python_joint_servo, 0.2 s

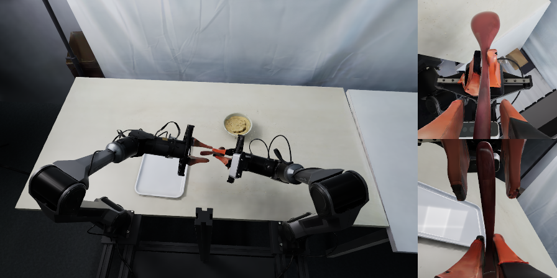R joints 24 85 -20 -55 -57 -10, 220 -27 183, 35 91 -24, 80 -15 58, 10. L joints -28 77 -36 -91 52 -19, 194 9 225, 11 -92 -37, 78 -15 60, 33. Camera -195 -21 931, 53 3 -85, 7 -100 1
right.servo_j([0.416, 1.478, -0.350, -0.961, -1.003, -0.183])
right.gripper.move(0.010)
left.servo_j([-0.488, 1.342, -0.620, -1.594, 0.911, -0.340])
left.gripper.move(0.033)

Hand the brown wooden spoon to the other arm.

right.gripper.move(0.000)
left.servo_j([-0.490, 1.340, -0.618, -1.604, 0.899, -0.330])
left.gripper.move(0.020)
